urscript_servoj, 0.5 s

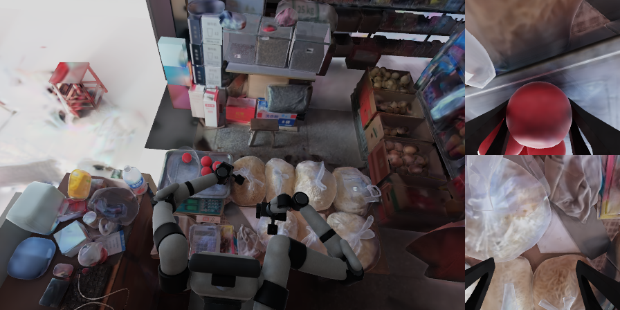R joints -4 73 -6 -141 -22 -51 -91, 308 -178 184, 0 4 -100, 1 100 4, 89. L joints -52 21 -65 -84 -39 34 -78, 527 67 129, 15 15 -98, -93 36 -8, 56. Camera -113 -14 1318, 55 3 -83, 8 -100 2
servoj([-0.0763, 1.2718, -0.1017, -2.4636, -0.3917, -0.8945, -1.5853]) # right
rq_move(3) # right
servoj([-0.9130, 0.3746, -1.1293, -1.4711, -0.6724, 0.5968, -1.3539]) # left
rq_move(97) # left

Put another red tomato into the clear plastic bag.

servoj([-1.0662, 0.4749, -1.1128, -1.6793, -0.5798, 0.6761, -1.4890]) # left
rq_move(102) # left
